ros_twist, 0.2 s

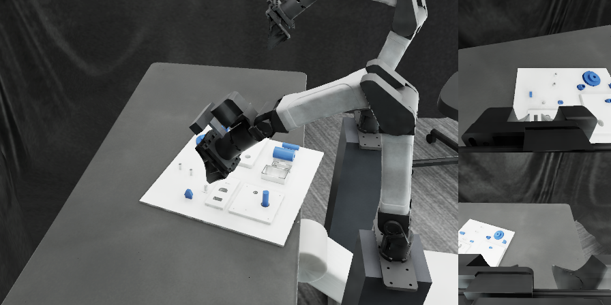R 317 -359 228, 74 4 -67, 2 -100 -4, 74. L 429 133 87, 67 -19 -72, -26 -96 1, 24. Camera 287 999 829, 9 -79 -61, -99 -12 0

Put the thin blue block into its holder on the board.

right_twist: {linear: {x: 0.000, y: 0.000, z: 0.000}, angular: {x: 0.00, y: 0.00, z: 0.00}}
right_gripper: {position: 0.074}
left_twist: {linear: {x: 0.085, y: -0.004, z: -0.032}, angular: {x: -0.01, y: -0.01, z: 0.04}}
left_gripper: {position: 0.025}
